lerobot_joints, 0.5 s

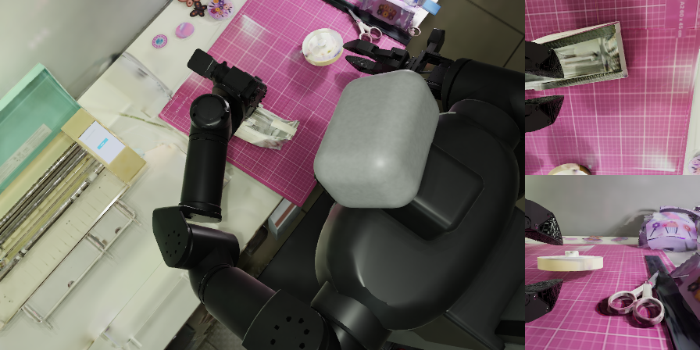R joints 24 -1 -51 -92 -91 56 8, 321 -437 50, 93 10 -35, -34 -4 -94, 44. L joints -53 3 -67 -69 132 28 72, 413 -161 88, 6 -30 -95, 4 -95 30, 21. Camera 94 226 1216, 16 -21 -96, -79 -61 0
{"right_j1.pos": 23.8, "right_j2.pos": -1.4, "right_j3.pos": -50.7, "right_j4.pos": -92.3, "right_j5.pos": -91.0, "right_j6.pos": 55.8, "right_j7.pos": 7.5, "right_grip.pos": 47, "left_j1.pos": -52.6, "left_j2.pos": 2.9, "left_j3.pos": -66.8, "left_j4.pos": -68.9, "left_j5.pos": 131.6, "left_j6.pos": 28.5, "left_j7.pos": 71.6, "left_grip.pos": 23}

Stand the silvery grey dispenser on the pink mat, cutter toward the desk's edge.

{"right_j1.pos": 23.3, "right_j2.pos": -5.6, "right_j3.pos": -42.2, "right_j4.pos": -89.2, "right_j5.pos": -93.8, "right_j6.pos": 47.7, "right_j7.pos": 7.1, "right_grip.pos": 20, "left_j1.pos": -54.6, "left_j2.pos": 3.9, "left_j3.pos": -70.1, "left_j4.pos": -70.4, "left_j5.pos": 133.5, "left_j6.pos": 26.3, "left_j7.pos": 71.3, "left_grip.pos": 26}
